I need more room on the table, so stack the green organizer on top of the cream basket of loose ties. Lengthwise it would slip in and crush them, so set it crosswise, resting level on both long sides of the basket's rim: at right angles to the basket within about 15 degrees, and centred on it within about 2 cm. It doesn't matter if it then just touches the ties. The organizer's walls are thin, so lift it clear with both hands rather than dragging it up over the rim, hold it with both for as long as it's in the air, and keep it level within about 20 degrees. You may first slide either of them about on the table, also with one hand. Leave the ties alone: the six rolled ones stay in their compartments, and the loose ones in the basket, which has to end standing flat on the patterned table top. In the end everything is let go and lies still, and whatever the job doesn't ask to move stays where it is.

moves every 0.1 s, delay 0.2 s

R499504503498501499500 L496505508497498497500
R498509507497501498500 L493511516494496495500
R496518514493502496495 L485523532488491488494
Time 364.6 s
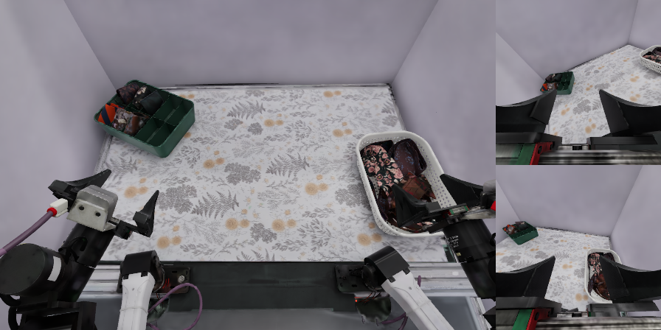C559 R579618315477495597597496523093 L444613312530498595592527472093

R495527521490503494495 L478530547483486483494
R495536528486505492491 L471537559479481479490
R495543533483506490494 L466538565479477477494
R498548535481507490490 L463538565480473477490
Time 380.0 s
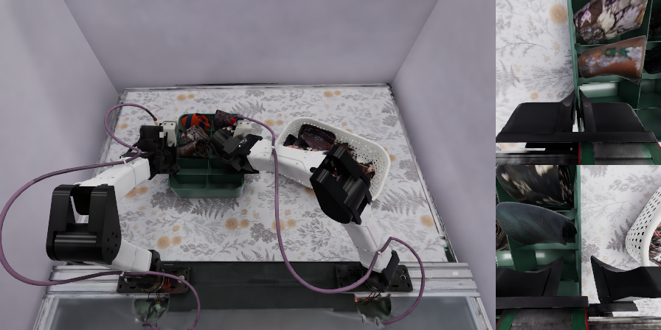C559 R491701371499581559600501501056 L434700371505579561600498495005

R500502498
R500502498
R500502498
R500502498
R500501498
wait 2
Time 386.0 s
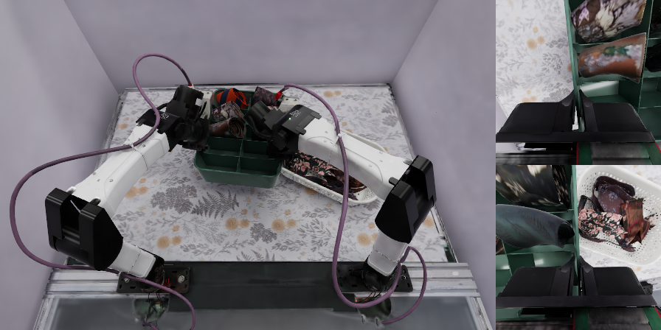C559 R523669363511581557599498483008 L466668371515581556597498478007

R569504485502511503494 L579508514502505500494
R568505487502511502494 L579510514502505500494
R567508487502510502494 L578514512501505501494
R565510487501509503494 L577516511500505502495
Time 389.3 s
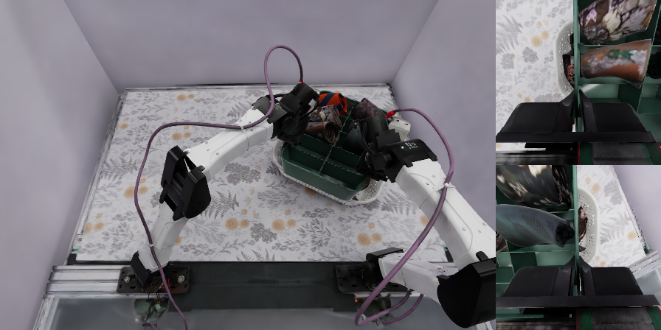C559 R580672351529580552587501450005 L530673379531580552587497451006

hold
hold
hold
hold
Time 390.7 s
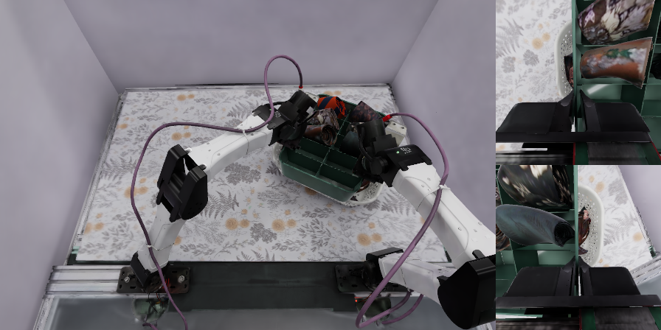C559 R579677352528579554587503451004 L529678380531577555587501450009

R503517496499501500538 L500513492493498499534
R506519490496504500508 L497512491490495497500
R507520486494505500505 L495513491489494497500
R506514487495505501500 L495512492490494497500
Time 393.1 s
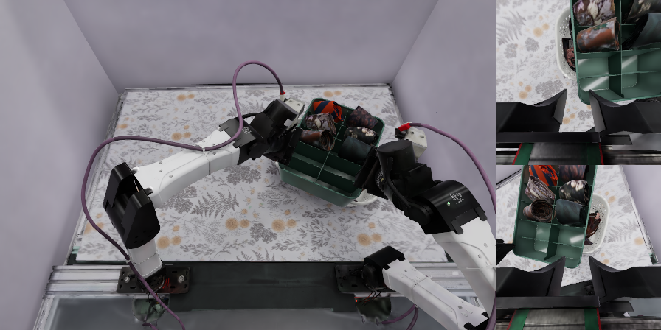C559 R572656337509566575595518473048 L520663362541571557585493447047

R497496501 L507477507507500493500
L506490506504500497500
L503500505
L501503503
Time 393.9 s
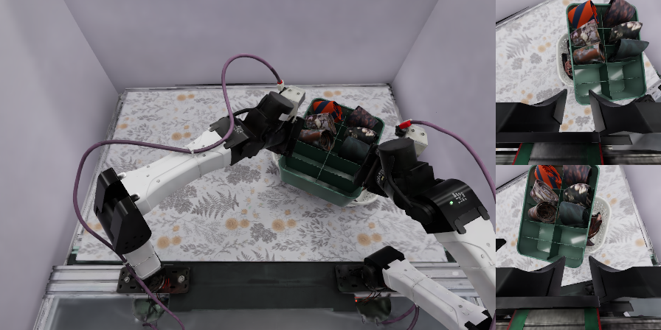C559 R571654337507565576595519474048 L522654364548562562584490446047

L501505501
L500504500
L499502500
hold
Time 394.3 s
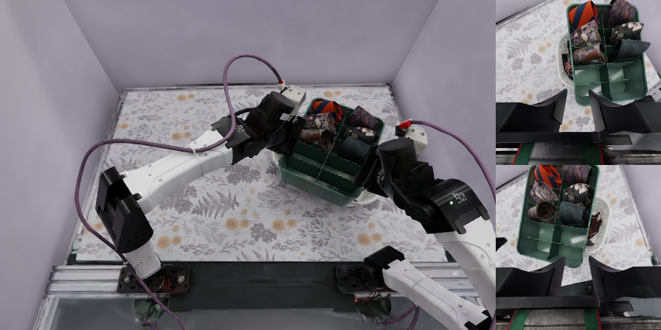C559 R571654337507565576595519475048 L522655364547562562584490446047

hold
hold
hold
hold
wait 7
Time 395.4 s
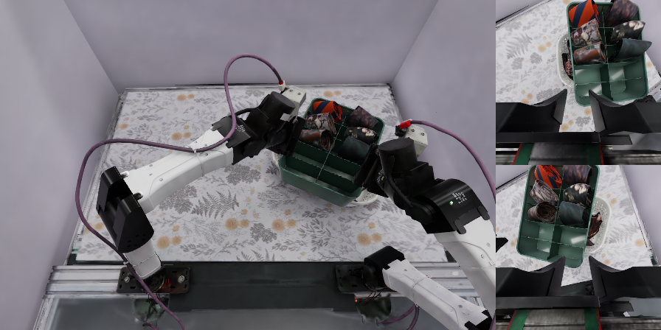C559 R571654337507565576595519475048 L522655364547563562584490446047

hold
hold
hold
hold
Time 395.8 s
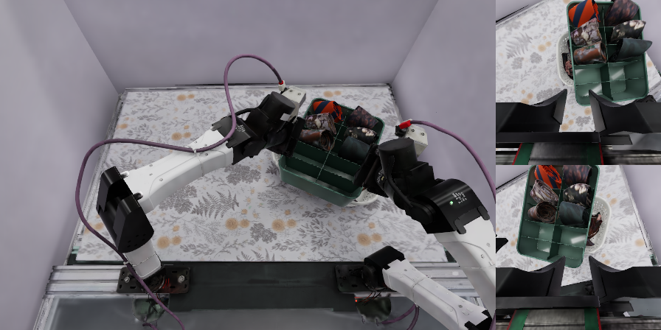C559 R571654337507565576595519475048 L522655364547563562584491446047

done
